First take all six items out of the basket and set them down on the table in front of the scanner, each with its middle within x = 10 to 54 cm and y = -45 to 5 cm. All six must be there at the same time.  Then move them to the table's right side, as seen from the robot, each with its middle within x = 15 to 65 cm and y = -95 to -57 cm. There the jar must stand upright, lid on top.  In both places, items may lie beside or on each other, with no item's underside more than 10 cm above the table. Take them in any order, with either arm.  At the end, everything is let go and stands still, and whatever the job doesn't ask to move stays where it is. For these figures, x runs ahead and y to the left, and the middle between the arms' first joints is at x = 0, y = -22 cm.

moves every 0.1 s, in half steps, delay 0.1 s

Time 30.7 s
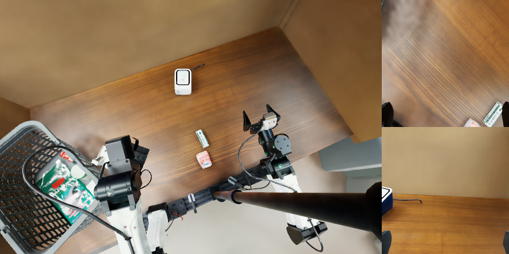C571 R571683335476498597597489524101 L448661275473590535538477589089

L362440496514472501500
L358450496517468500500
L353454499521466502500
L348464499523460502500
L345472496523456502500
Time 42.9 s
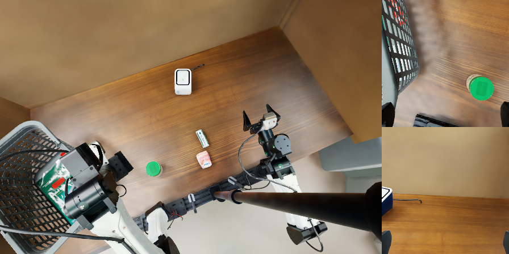C571 R571683335476498597597489524101 L434653267468589532579507561086

L372432465509494527500
L366456465498496523500
L362466464494496521500
L361482461490494515500
L360492458487492512500
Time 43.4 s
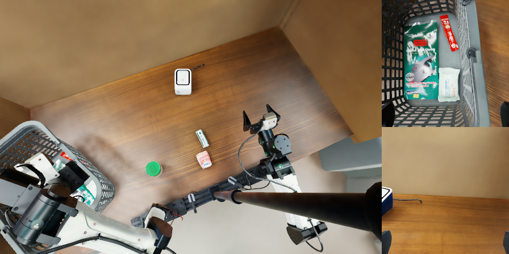C571 R571683335476498597597489524101 L403644258450583526568518571086

L380532462486490499500
L399568463485490488500
L446602473487490473500
L482628480491492462500
L514644491494494455500
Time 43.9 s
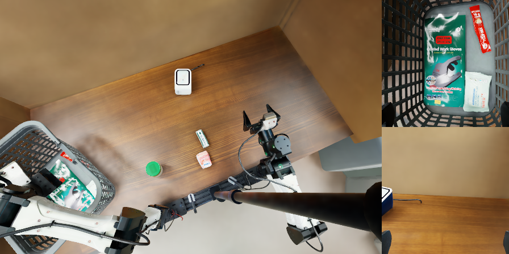C571 R571683335476498597597489524101 L383659252458589514565519573086

L523648496497494452500
L530646501500494451500
L533644504502494451500
L528626505504492457500
L526608506504492461500
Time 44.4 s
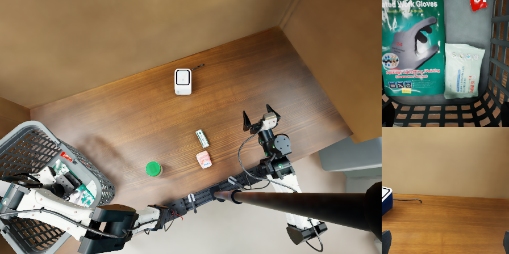C571 R571683335476498597597489524101 L389690251491599507568501573086

L517576507506492472500
L513556505506492479500
L507528503506492490500
L501512503507492494500
L499504502506492496500
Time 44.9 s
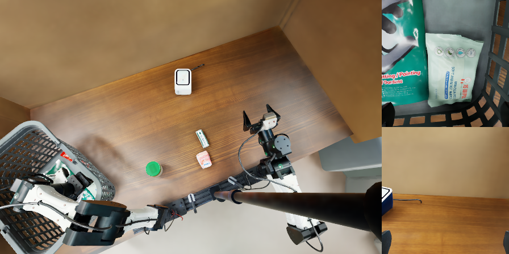C571 R571683335476498597597489524101 L392704252506600506567491574086

L497502501505492498500
L498502499505492498500
L498502499505492498500
L497502501503494497500
hold
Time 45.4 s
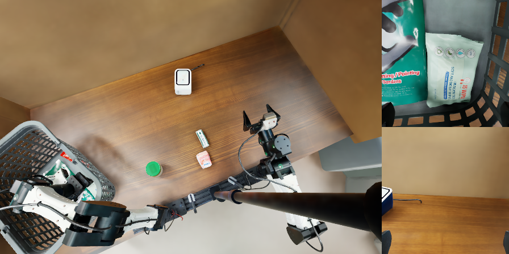C571 R571683335476498597597489524101 L392704251507599508565489575086

hold
L497496501
L497496501
L498496499
L498496499
L498496499
L498496499
L498496499
L498496499
L498496499
L498496499
L498496499
L498496499
L497496501
L498496499
hold
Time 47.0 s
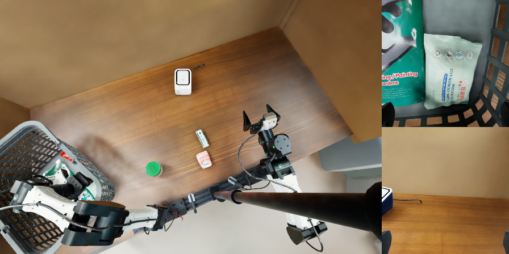C571 R571683335476498597597489524101 L392705252508599509564488576086

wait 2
L507516498
L516534498497500501500
L533566493496500500500
L549586489493500497500
L545584489493500495500
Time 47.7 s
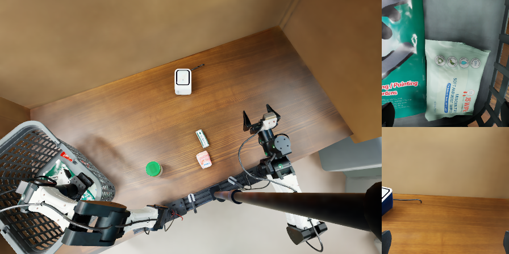C571 R571683335476498597597489524101 L392711252505599509564490576086

L538574491493500495500
L528556494495500496500
L527546496496500494500
L525532497496500494500
L523526496496500494500
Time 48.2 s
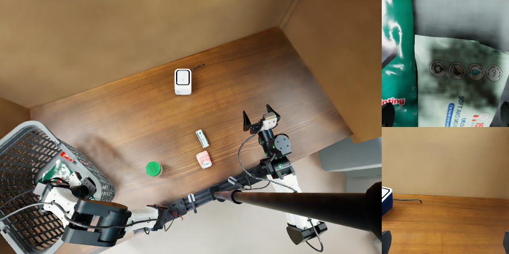C571 R571683335476498597597489524101 L395722250504600508564491576086

L522522498496500494500
L522520498496500494500
L522518498494500493500
L522518498494500493500
L518514498496500494500
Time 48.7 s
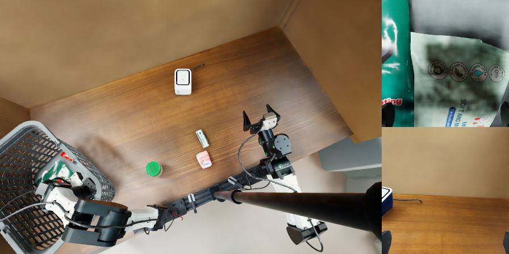C571 R571683335476498597597489524101 L396723250504600508564491576086

L511510498
L507508498
L507506498
L507506498
L507506498
L507506498
L505504498
L503504497489500506492
L500504494479500515492
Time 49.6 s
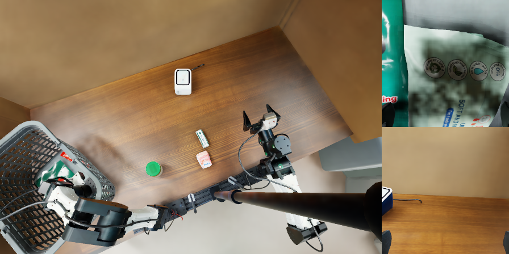C571 R571683335476498597597489524101 L397724250505600505564493576084

L501506496482500512492
L503506497489500506500
L499500497497498503494
L500496500
L500496500502498501460
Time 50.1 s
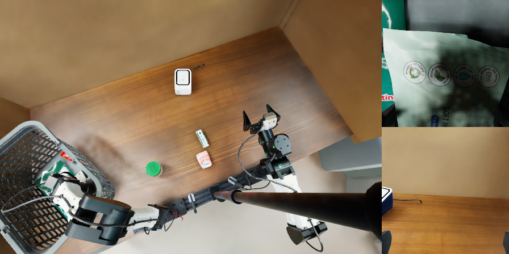C571 R571683335476498597597489524101 L397726249499600496565504576072

L499496502502500501460
L500496504503500499460
L500496504503500499460
L500496504504500501460
L499496504
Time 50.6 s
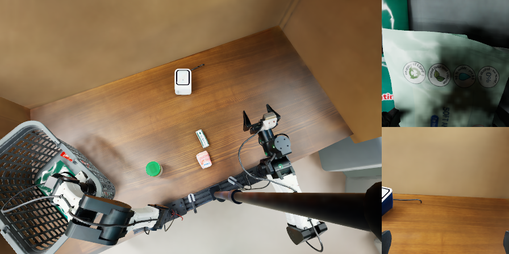C571 R571683335476498597597489524101 L397726249499600495565505576065

L500496504
L500496504
L500496504
L500496504
L500496504
L499496502
L497496501
L497496501
L496496500
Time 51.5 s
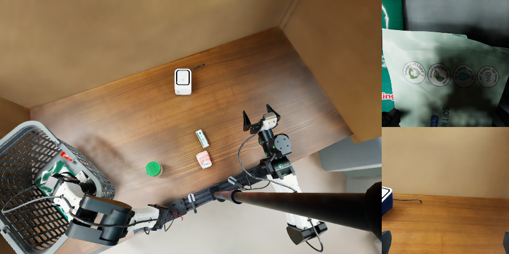C571 R571683335476498597597489524101 L398726249499600497565503576065

L496496499
L496496499
L496498499
L496498499
L496498499
L496498499
L496498499
L496498499
L496498499
L496498499
L496498499
L496498499
L496498499
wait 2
L490472503
L483446504
L465400512
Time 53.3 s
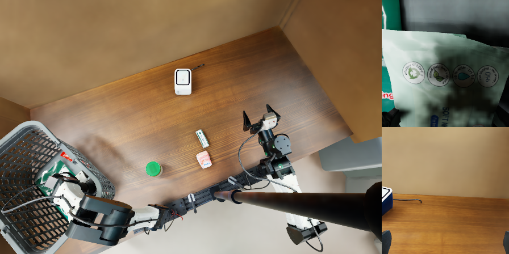C571 R571683335476498597597489524101 L398724249501600496565502576065

L450368517502500507490
L444350523505500515490
L446348524507502520490
L458350525511504528490
L465348525514504535490
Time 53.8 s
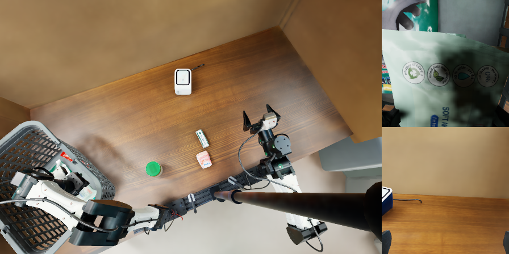C571 R571683335476498597597489524101 L391696252496600498564504576065

L475344525518506543490
L479336526520508548490
L495336528522512549490
L507340531523514545490
L547362540525518535490
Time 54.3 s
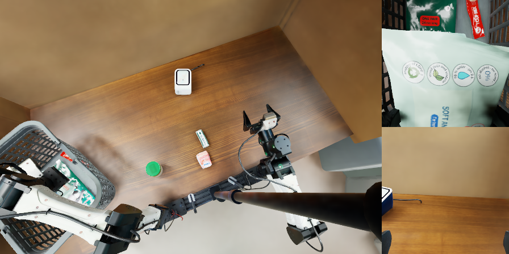C571 R571683335476498597597489524101 L386664255465593510563516576065

L577380549528520528490
L616420556527524513490
L633448556528522500490
L647484553524520488490
L649510553519520478490
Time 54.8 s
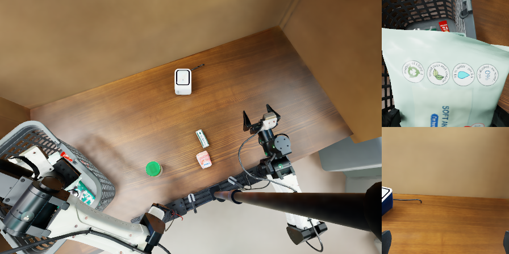C571 R571683335476498597597489524101 L406642264452582531571516569064

L645532552515518473490
L642540549511514472490
L640558543504510474490
L632570536497506475490
L614590531487500478490
